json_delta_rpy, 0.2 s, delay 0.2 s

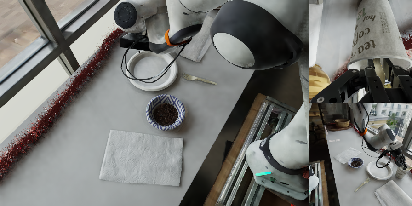R 670 -232 108, 28 -64 -71, 92 40 0, 21. Camera 247 339 750, 25 -37 -89, -84 -54 -1

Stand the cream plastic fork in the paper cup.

{"arm": {"position": {"x": -6.1, "y": 10.8, "z": 26.5}, "rotation": {"roll": 1.5, "pitch": 3.0, "yaw": 2.1}, "grip": 0.41}}
